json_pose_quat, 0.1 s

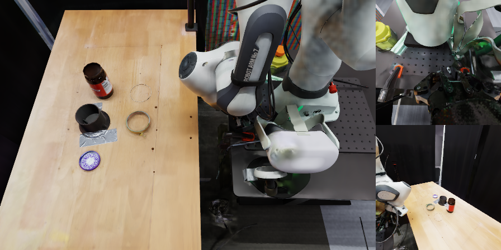R 137 69 23, -62 -5 -78, -8 100 0, 32. Camera 315 471 743, 4 -45 -89, -100 -7 -1
{"arm": {"position": [0.137, 0.069, 0.023], "rotation": [0.329, 0.040, -0.943, 0.014], "gripper": 0.032}}

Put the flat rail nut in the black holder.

{"arm": {"position": [0.128, 0.075, 0.011], "rotation": [0.328, 0.040, -0.944, 0.013], "gripper": 0.031}}
